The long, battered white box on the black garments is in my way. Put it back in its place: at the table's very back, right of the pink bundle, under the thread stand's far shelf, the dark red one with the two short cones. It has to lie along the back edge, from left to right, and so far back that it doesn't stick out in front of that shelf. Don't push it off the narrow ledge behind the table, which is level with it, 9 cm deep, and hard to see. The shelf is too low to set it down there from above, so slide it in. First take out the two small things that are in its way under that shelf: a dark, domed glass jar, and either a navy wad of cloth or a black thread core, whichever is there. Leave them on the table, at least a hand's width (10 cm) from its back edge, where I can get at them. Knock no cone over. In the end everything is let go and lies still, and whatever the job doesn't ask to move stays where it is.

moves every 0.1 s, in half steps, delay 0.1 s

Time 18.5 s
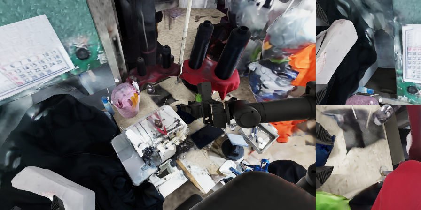C556 R537667363463568563591513539036e636591307 L416628259474529592596501527095e485648155

R504498497
hold
R500498500
hold
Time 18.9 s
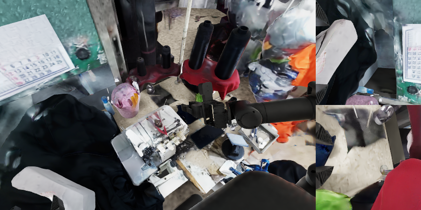C556 R538667363463568563591513539036e637590306 L416628259474529592596501527095e485648155

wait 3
R508500493
R514500485503498499500
R519504480
R517504480501498498500
R517504480502496496500
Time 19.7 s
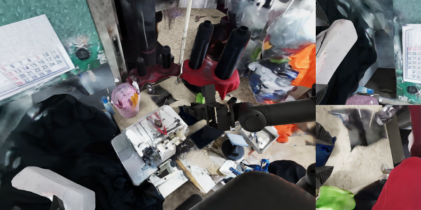C556 R541667360463567564591512540036e639589304 L416628259474529592596501527095e485648155

R517502480
R507494490502496496500
R496484503504494497500
R490474511506492496500
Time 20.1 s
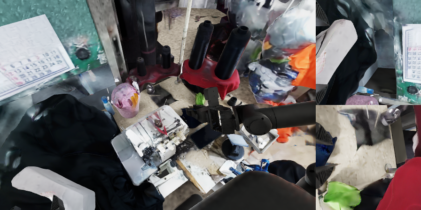C556 R542666357462567564589509544036e640587302 L416628259474529592596501527095e485648155

R489472512506492496500
R486474511508490497510
R485476512508488497510
R485480512508488497520
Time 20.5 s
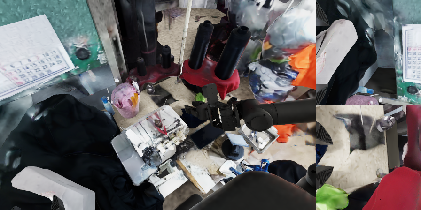C556 R540662359458565564586505551043e641586302 L416628259474529592596501527095e485648155

R487478518510488498515
R487482516508490497520
R489482517508492497514
R493488510504494500509
